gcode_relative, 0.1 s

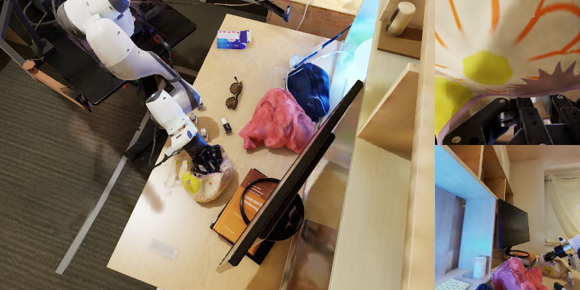R 787 -216 72, 83 -1 -56, -5 99 -10, 20. Camera 1074 -530 1138, -31 33 -89, 74 67 -1

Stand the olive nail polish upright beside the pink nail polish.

G91 G1 X0.1 Y0.2 Z-0.4 A0.0 B0.0 C0.0 S18.1
